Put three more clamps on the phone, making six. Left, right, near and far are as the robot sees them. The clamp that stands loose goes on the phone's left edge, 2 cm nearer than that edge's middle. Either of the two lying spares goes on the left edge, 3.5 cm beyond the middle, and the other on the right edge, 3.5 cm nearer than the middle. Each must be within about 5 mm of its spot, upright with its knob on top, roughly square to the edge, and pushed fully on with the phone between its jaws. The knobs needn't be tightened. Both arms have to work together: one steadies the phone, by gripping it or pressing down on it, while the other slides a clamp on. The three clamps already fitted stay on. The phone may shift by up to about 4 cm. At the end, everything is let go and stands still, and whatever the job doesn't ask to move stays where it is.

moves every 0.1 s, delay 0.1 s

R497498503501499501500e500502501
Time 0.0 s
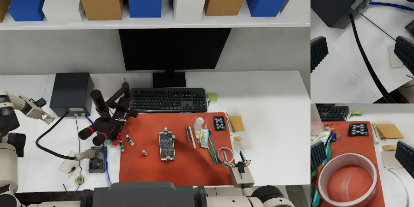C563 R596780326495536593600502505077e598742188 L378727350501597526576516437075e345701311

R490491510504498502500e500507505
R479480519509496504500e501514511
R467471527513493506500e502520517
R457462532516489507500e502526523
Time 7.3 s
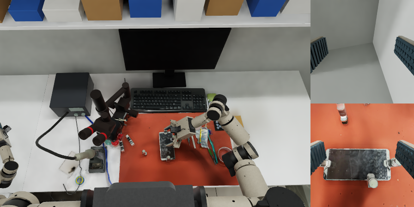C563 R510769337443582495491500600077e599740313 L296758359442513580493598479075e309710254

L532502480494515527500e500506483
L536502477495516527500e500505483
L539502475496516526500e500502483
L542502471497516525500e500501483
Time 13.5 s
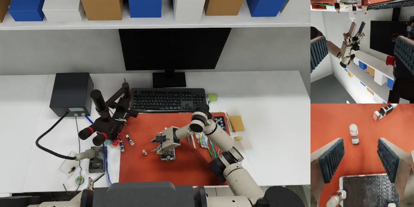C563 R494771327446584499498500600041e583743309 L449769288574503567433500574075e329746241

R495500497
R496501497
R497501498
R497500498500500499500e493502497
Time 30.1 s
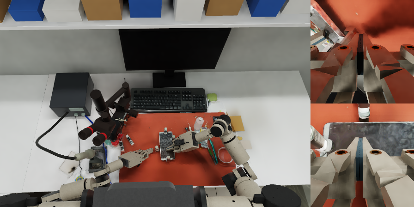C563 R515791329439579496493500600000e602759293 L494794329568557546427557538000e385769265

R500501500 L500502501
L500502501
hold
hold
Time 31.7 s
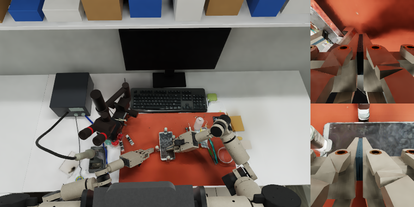C563 R515791329439579496493500600000e602759293 L495795329568557546427558537000e386769265

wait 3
L501499500
L502499500
L503499500
L504498499
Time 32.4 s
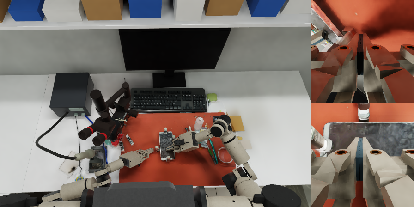C563 R515791329439579496493500600000e602759293 L495794329568557546427557537000e386769265

L506499499
L507499500
L507499501
L507499501
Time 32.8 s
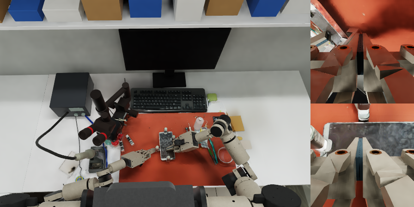C563 R515791329439579496493500600000e602759293 L498794329568557546427557537000e388768265

L507500500
L507500500
L506499500
L506499501
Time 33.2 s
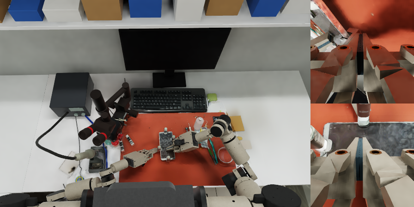C563 R515791329439579496493500600000e602759293 L500794329568557546427557537000e390768266

L505500501
L504500500
L503499500
L503499500
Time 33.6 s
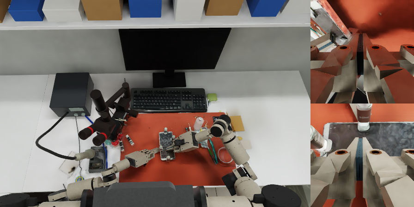C563 R515791329439579496493500600000e602759293 L502794330568557546427557537000e392768266

L502500500
L502500500
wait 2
L499500500
L497500500
L493496499
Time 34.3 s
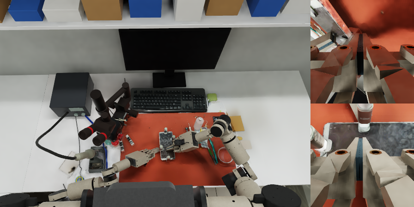C563 R515791329439579496493500600000e602759293 L502794330568557546427557537000e392768266

L490492499
L494494500
L495493500
L494489500
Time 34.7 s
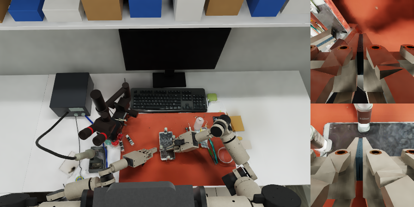C563 R515791329439579496493500600000e602759293 L499792329568557546427557537000e390768266

L494489500
L495490500
L497491500
L499495501
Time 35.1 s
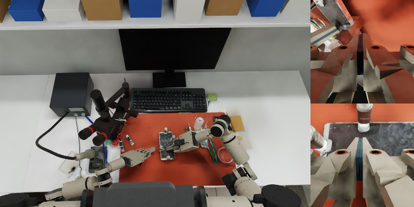C563 R515791329439579496493500600000e602759293 L497787329568557546427557537000e389768268

hold
hold
hold
R501495500500500500514
R502489500500500500508
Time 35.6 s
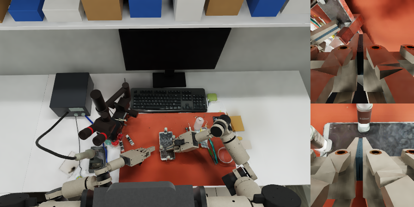C563 R515791329439579496493500600000e602759293 L497787329568557546427557537000e389767268

R501492500500500500507
R501492500500500500513
R502488500500500501514
R502486501500501501511
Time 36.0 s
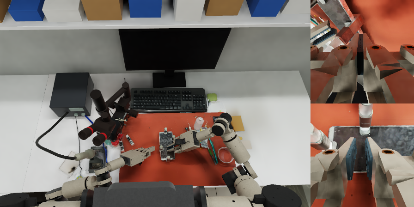C563 R516787329439579496493500600015e602758295 L497787329568557546427557537000e389767268

R502486501
R501486501
R501490501
R501490501498502500512 L499500500501500501500
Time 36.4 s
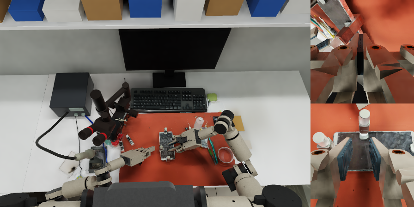C563 R517781329438579496494500600021e602756298 L497787329568557546427557537000e389767268

R501487500496503499512 L499500501501501502500
R501485501497503500509 L499500502501501502500
R501485502497504500500 L498500502502501502500
R501492501498503500500
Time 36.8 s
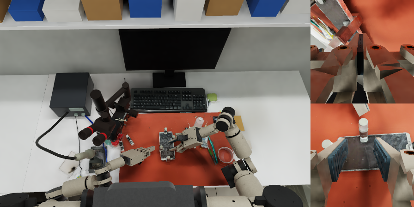C563 R518775329439579495499506600032e601753301 L496787330567558546426555539000e389767270

R499494501495506500500 L496501505504503506500
R499493501490511499500 L493501508507505510500
R499493502489513499500 L491500510509506512500
R498495502489513499500 L490500511509507513500
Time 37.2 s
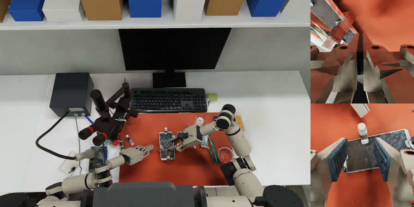C563 R517773330439579494511516598032e600752302 L494787332564561547423544546000e388765274

R498497501492508500500 L494499508506505509500
R499496501492508500500 L494499509506504509500
R499495502490511499500 L491501510509506512500
R499496502493508500500 L494500508507504508500
